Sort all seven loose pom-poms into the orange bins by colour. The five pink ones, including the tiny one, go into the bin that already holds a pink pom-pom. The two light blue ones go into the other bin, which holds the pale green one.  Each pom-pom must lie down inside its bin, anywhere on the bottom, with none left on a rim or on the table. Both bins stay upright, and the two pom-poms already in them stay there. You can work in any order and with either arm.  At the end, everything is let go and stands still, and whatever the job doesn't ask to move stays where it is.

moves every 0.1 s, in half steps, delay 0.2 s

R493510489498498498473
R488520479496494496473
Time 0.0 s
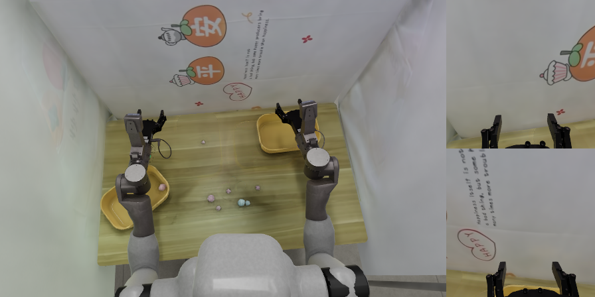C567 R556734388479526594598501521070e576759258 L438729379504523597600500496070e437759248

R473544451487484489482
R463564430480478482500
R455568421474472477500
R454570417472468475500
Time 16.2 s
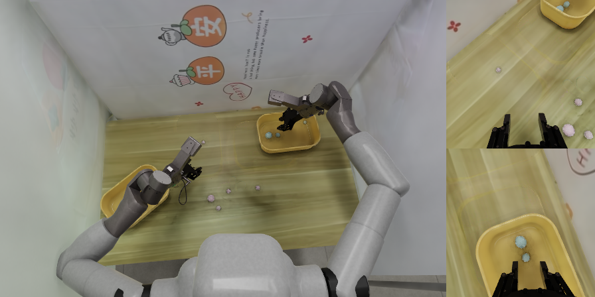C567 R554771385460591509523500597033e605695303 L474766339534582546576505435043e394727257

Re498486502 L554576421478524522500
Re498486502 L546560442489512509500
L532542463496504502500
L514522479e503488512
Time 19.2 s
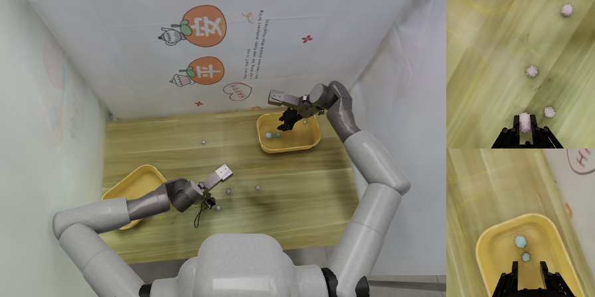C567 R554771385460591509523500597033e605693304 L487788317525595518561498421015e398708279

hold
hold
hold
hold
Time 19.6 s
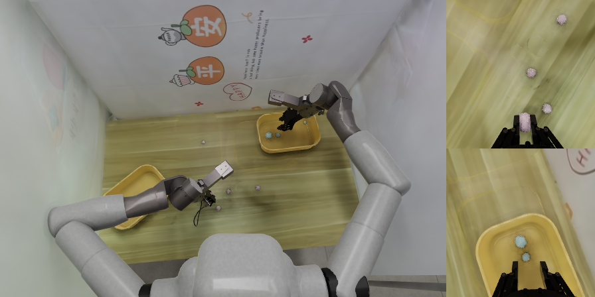C567 R554771385460591509523500597033e605693304 L487783318525595519561500421015e397703280

hold
hold
hold
L488490503500502500490
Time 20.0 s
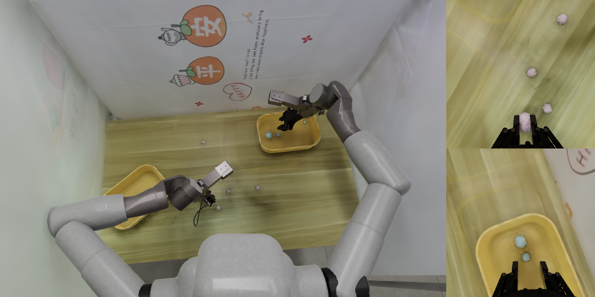C567 R554771385460591509523500597033e605693304 L487783318525595519561500421015e397703279

L476480504500504500490
L437470510500512502490
L406466515500518502490e446442434
L381466521500520502490e443426420
L374470518502526502490
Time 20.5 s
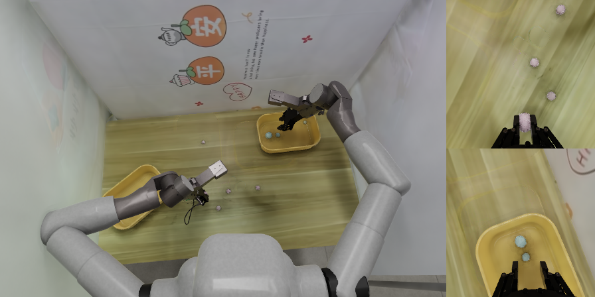C567 R554771385460591509523500597033e605693304 L479779319526595517555499416015e392699274

L364476517500530502490e460446414
L354482516500532504490e468460417
L348502517500530504490e477480429
L356520518498526504490
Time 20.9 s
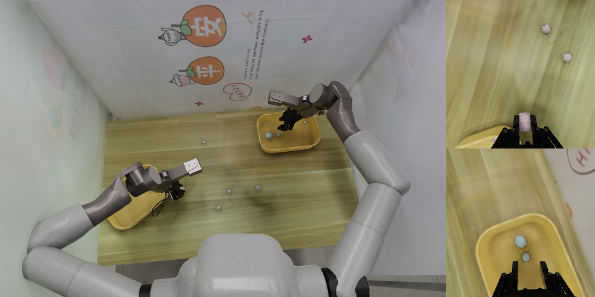C567 R554771385460591509523500597033e605693304 L457774322529595512537500407015e383688260

L392556514498520502490
L421582510498516502490
L454582498496508502490
L476566498
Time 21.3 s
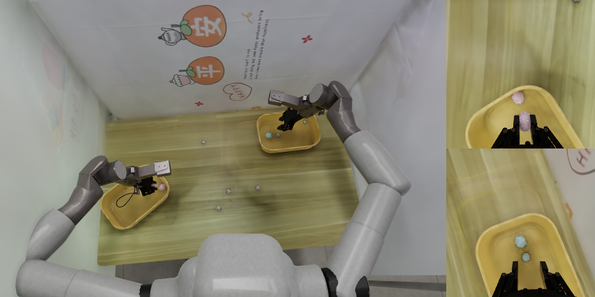C567 R554771385460591509523500597033e605693304 L433781325530595506518501402015e381686252

L492542497498500502529
L496528496498500502529
L500514500500500500523e500512500
L498506498500500500506e498512496
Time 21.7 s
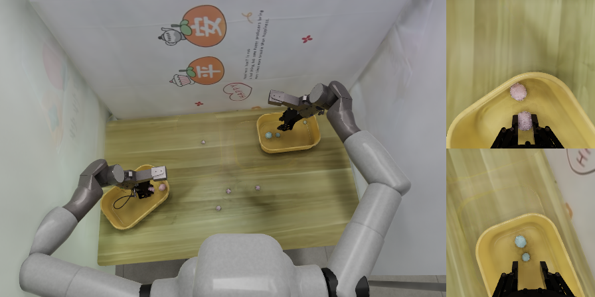C567 R554771385460591509523500597033e605693304 L428791325529596505516500401019e382688255

hold
hold
hold
hold
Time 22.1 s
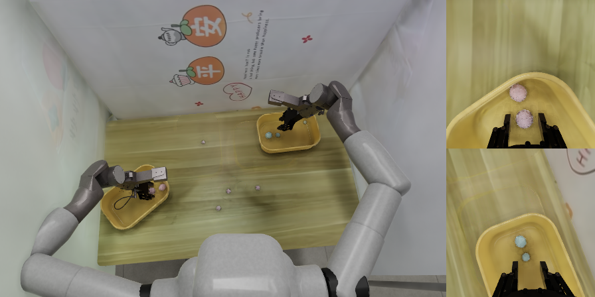C567 R554771385460591509523500597033e605693304 L428793325529596505516500401042e382690255

L502482500500500500490
L504464500500498498490
L528428505503494494492
L550402505503490492500
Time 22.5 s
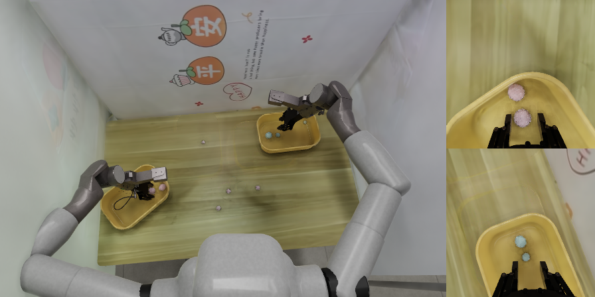C567 R554771385460591509523500597033e605693304 L428791325529596504516499401037e381689254

L590414509505490490500
L616440507507488491500
L633476501505488488500
L637498499505488488500
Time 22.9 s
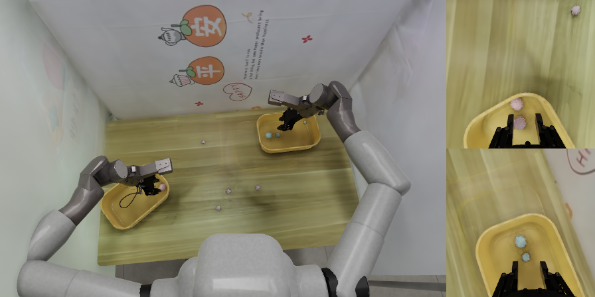C567 R554771385460591509523500597033e605693304 L441776326534594509525500403032e381688252

L635516495503486488500e522544558
L637520493503488488500e528558563
L637526491501488488500
L637528491501490490500
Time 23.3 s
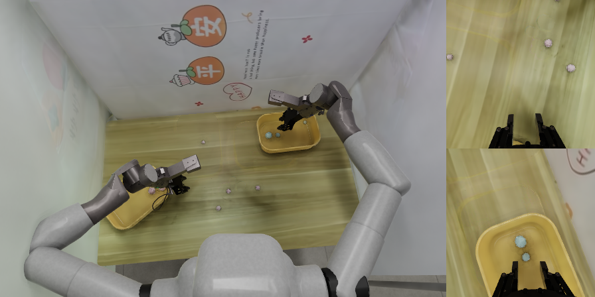C567 R554771385460591509523500597033e605693304 L467775327540590517536502407032e385692262

L631534493501494492500
L627538492501496492500
L591532495
L559524494
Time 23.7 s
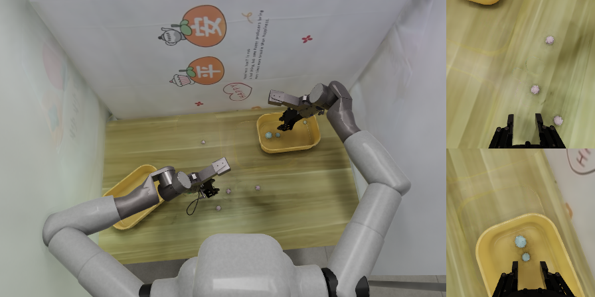C567 R554771385460591509523500597033e605693304 L494781327544587522543501410032e394704276

L524512502
L508506501
hold
hold
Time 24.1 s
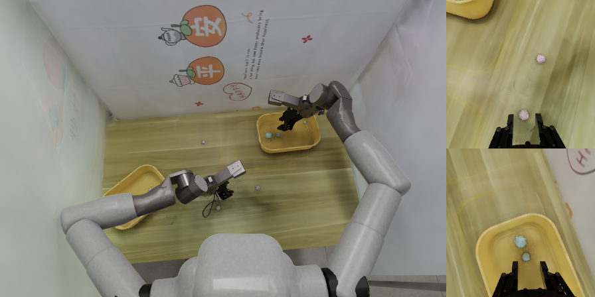C567 R554771385460591509523500597033e605693304 L504785326545587522544500410032e402711282

hold
L502512500
L502522500
L500542498
L500556496
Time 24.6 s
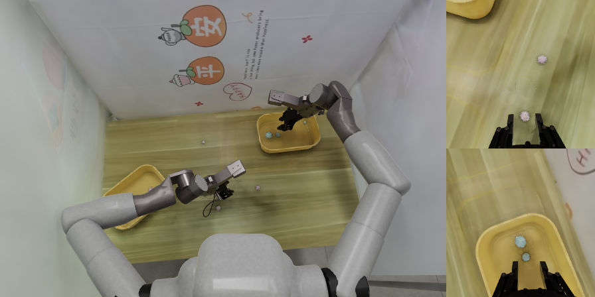C567 R554771385460591509523500597033e605693304 L504785326545586522544500410032e402711282

L499548494
L499534494
L500518498500500502467
L500510498498500502467
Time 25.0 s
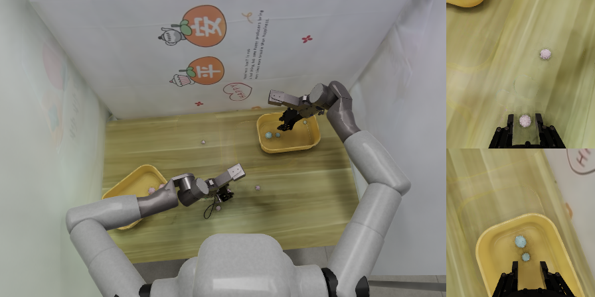C567 R554771385460591509523500597033e605693304 L504794326545586522544500410032e403714282

L500504500500500500480
L498504500500500500492
L498502498500500500492
L498502498500500500492
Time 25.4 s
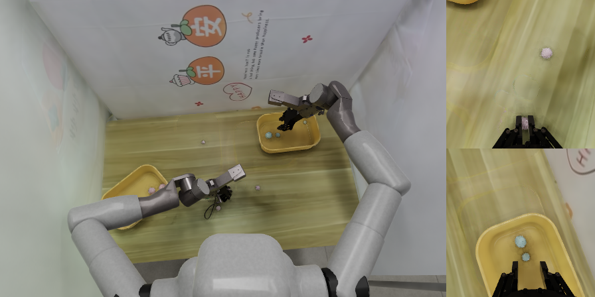C567 R554771385460591509523500597033e605693304 L505796326545587522544500410009e404715282

L498484498
L500466498
L502438504
L501420506
L501446508
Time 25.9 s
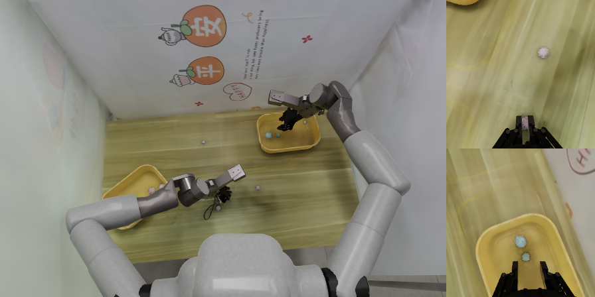C567 R554771385460591509523500597033e605693304 L504792325544587521544499410009e403714282

L501478508
L500496504
hold
hold
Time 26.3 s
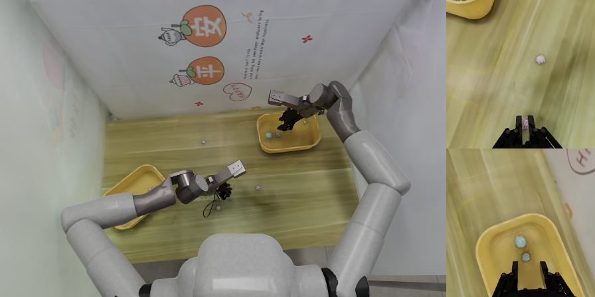C567 R554771385460591509523500597033e605693304 L504784326545587522544500410009e402711282

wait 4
L482496502498496500492
L464490502498492502492
L423482509496480504492
L393474510496472504492
L370472516495460506492
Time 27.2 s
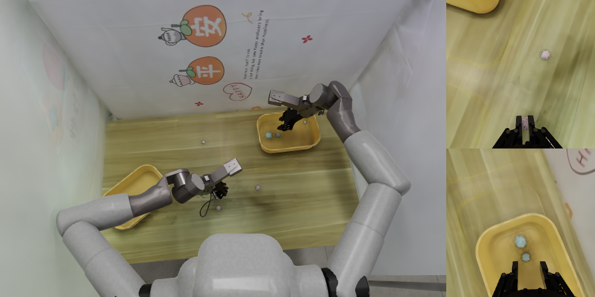C567 R554771385460591509523500597033e605693304 L499783326543587522548499412009e398709279

L368474513493454505492
L366476513491450507492
L364478513491448507492
L364480517491448507492
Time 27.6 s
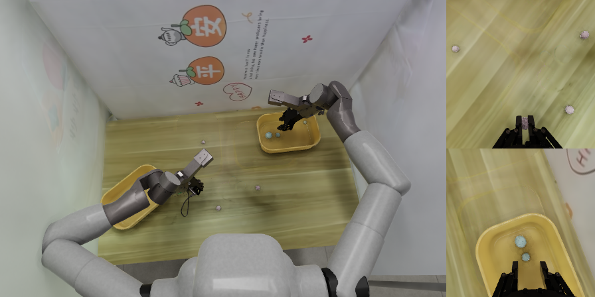C567 R554771385460591509523500597033e605693304 L474778328532590529572497430009e388704265

L364484517491446507492
L364500519493448507492
L364516517493452507492
L382554511493460507492
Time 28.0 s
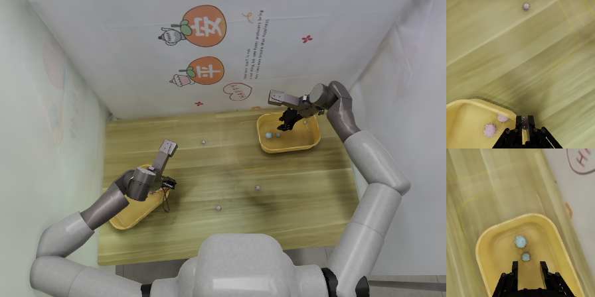C567 R554771385460591509523500597033e605693304 L447775331516594531592497462009e382699255

L403582509493466505492
L446588495494482501492
L475576494496494502492
L495552491496500500524
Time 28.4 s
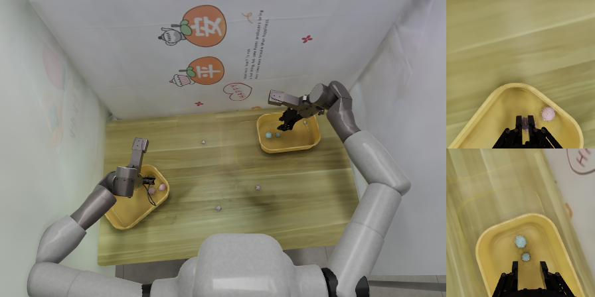C567 R554771385460591509523500597033e605693304 L425785334504595531599500487009e381699250

L497534494498500500524
L498516498500500500519
L500508496498500500505
L500504498
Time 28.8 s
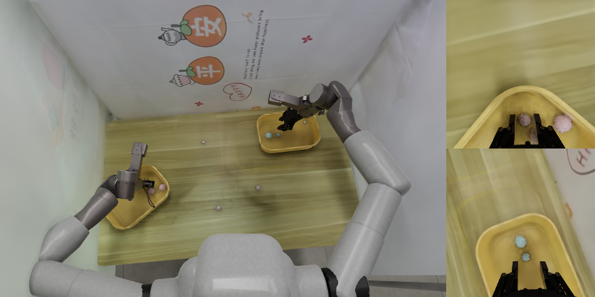C567 R554771385460591509523500597033e605693304 L423793334503595530599500488029e381701251

L500504498
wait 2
L500484498
L502464500500502500500
L513420513504506498500
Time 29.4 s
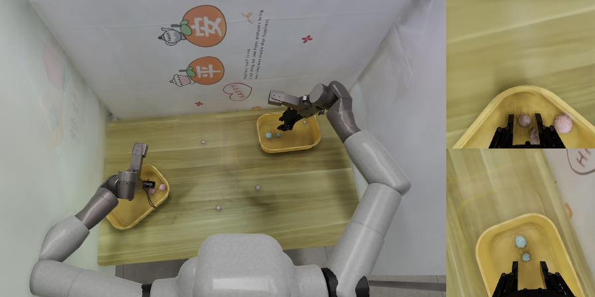C567 R554771385460591509523500597033e605693304 L423794333503596529599500488031e382701251

L522390524506508499500
L549394553510512499500
L573412573510516499500
L596454586508518497500
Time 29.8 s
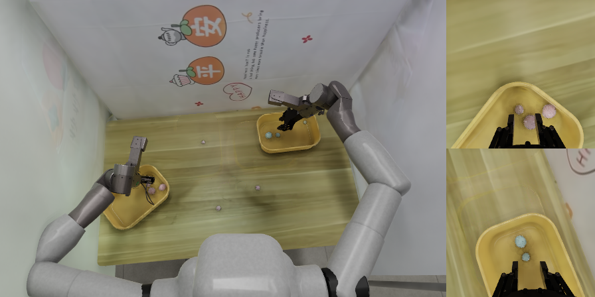C567 R554771385460591509523500597033e605693304 L427779335505595529599499484031e382698252

L600486592510518499500
L604518588508518499500
L604530584506516497500
L601542580504514496500
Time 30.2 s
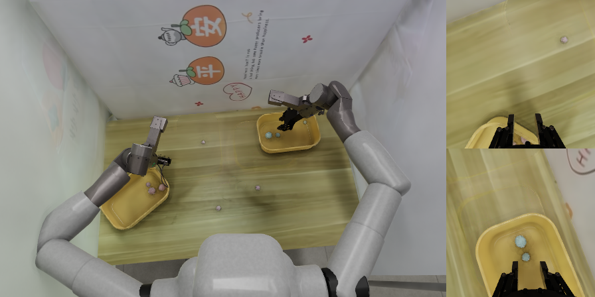C567 R554771385460591509523500597033e605693304 L445771352510593535596500472031e389700268

L599544580504514498500
L595548578502510498500
L591548573500508498500
L565540553
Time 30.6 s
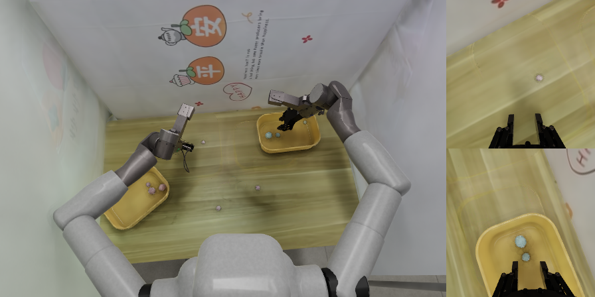C567 R554771385460591509523500597033e605693304 L465779370515591537592500462031e403705285

L541530532
L515516515
L506506505e507492507
Le502490504
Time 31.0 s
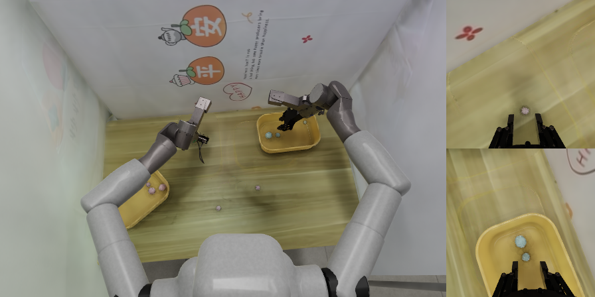C567 R554771385460591509523500597033e605693304 L477785379517591537591500459031e417708294

hold
hold
hold
hold
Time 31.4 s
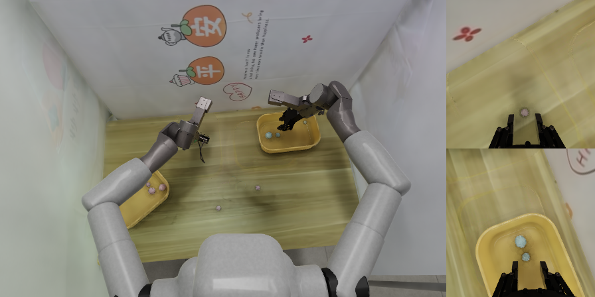C567 R554771385460591509523500597033e605693304 L477786379517591537591500459031e418707295

L502510500
L502522500
L500542500
L498554498
L498546496
L498532496
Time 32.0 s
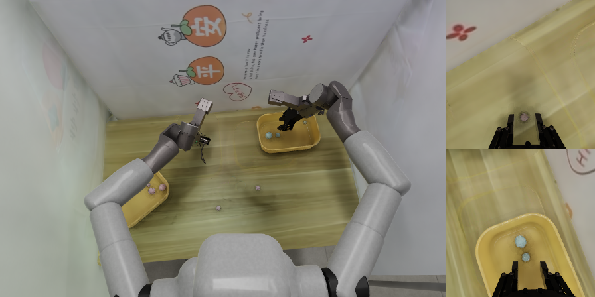C567 R554771385460591509523500597033e605693304 L478790380517591537591499459031e419709295

L498516500500500502468
L498510498500500502468
L500506500500500500480
L498504500500500500495
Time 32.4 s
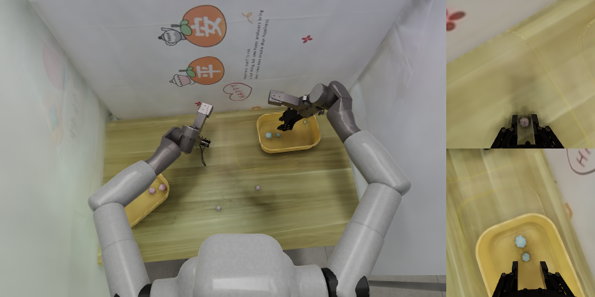C567 R554771385460591509523500597033e605693304 L478796380517591537591500459020e420711295

L498502500500500500495
L498502498500500502495
L498484498
L500466498
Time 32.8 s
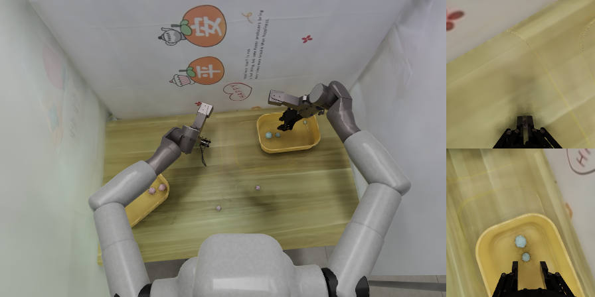C567 R554771385460591509523500597033e605693304 L478796380517591537591500459006e420711295

L500438504
L499420506
L499444506
L499476506e494482501
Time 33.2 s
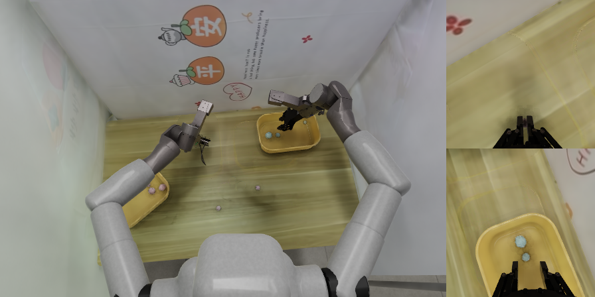C567 R554771385460591509523500597033e605693304 L477789379516592536591500459006e419709295

hold
hold
hold
hold
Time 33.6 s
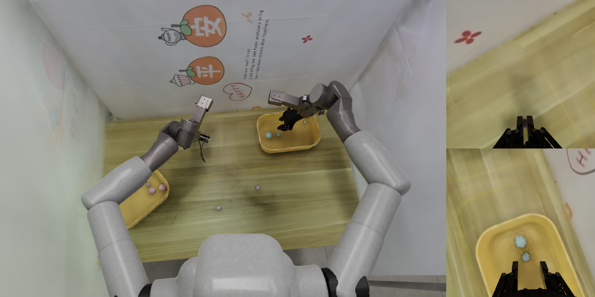C567 R554771385460591509523500597033e605693304 L477784380516592537591500459006e417706295

L487494489500498500495
L474490477500496500495
L444480454500490500495
L422474434498486500495
L405472422496480500495
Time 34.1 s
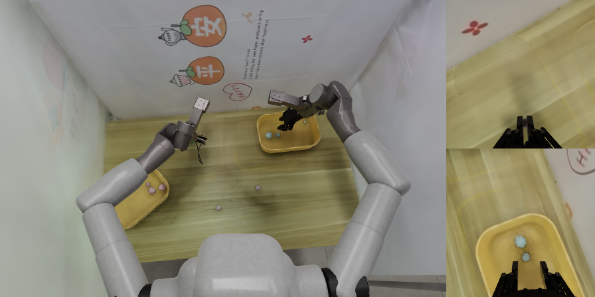C567 R554771385460591509523500597033e605693304 L475783377516592537592500461006e415705294

L403472418494478499495
L404472416494476501495
L401470418496474502495
L401478418496474502495
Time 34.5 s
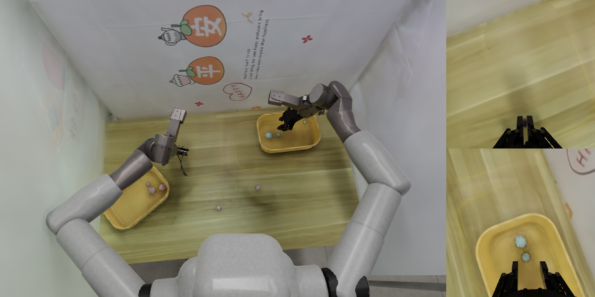C567 R554771385460591509523500597033e605693304 L455778360510593535597499476006e397702279

L400488416494474501495
L401512418494474501495
L403532418496476502495
L417562424494480501495
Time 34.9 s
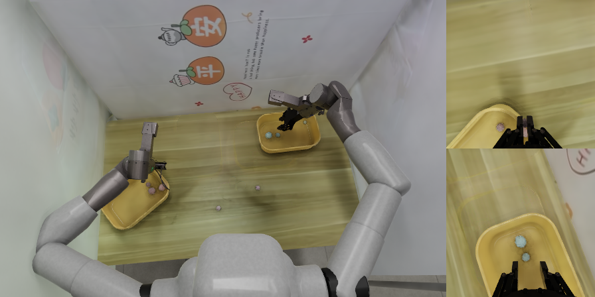C567 R554771385460591509523500597033e605693304 L435774343503595533600499495006e385698262

L428582433494484501495
L453578449494492501495
L469566463
L484542482498498500527
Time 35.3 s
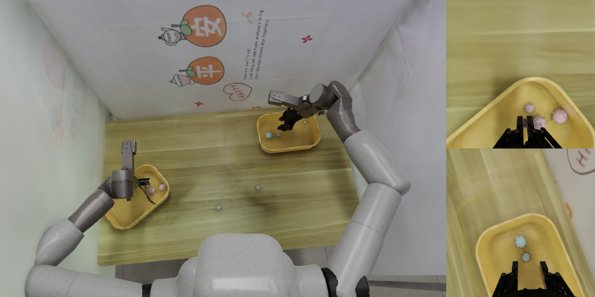C567 R554771385460591509523500597033e605693304 L419786331498595531600500507006e380697248

L487528487498498500527
L494512495500500500521
L496506496500500500505
L498504498
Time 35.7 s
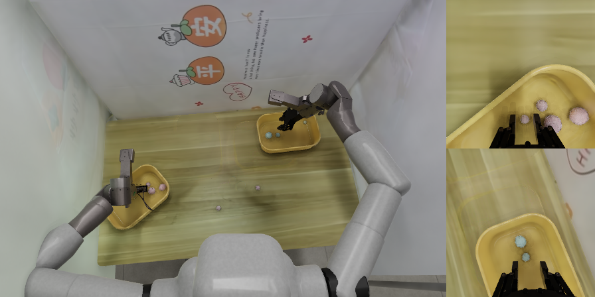C567 R554771385460591509523500597033e605693304 L416793327498596530600500508029e380698246

L498504498
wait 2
L508484497500504502500
L518468496498506502500
L549434493498520500500
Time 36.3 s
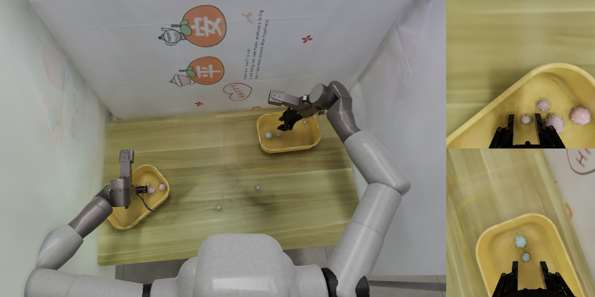C567 R554771385460591509523500597033e605693304 L416793327498596529600500508031e380698246

L571410491500532500500
L598414487502542500500
L614430483500550502500
L629460476498556502500
